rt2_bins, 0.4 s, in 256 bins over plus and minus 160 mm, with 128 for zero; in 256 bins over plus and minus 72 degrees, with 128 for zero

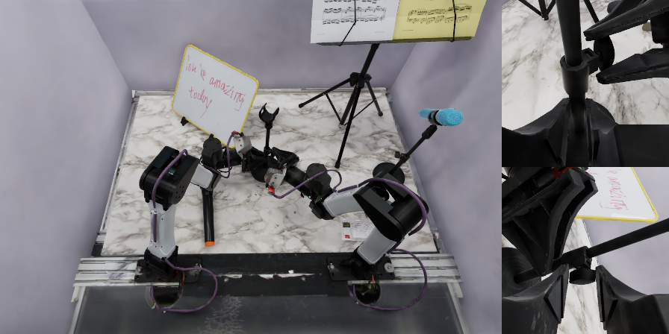R 339 -34 147, 65 76 -2, 40 -32 86, 28. L 364 -10 96, 24 -97 -1, -97 -24 0, 16. Camera -165 35 949, 50 0 -87, -1 -100 -1

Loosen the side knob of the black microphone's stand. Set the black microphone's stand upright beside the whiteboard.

0 128 128 128 128 128 128 94 128 128 128 128 128 128 255
